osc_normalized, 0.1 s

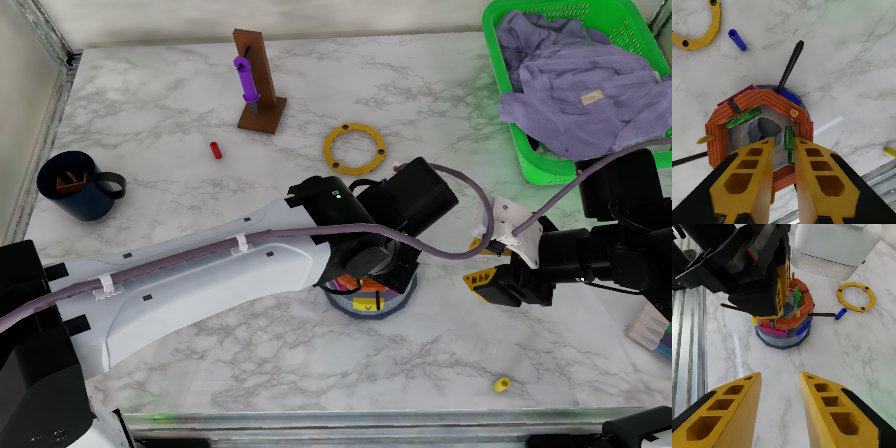R 224 -140 127, 21 71 -67, 96 -28 0, 36. L 251 -34 98, 33 -20 -92, -53 -85 0, 16. Camera -4 8 696, 45 4 -89, -1 -100 -5

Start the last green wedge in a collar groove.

[0.000, 0.000, 0.000, 0.000, 0.000, 0.000, 0.23, -0.001, 0.025, 0.029, 0.012, 0.002, 0.010, 0.62]
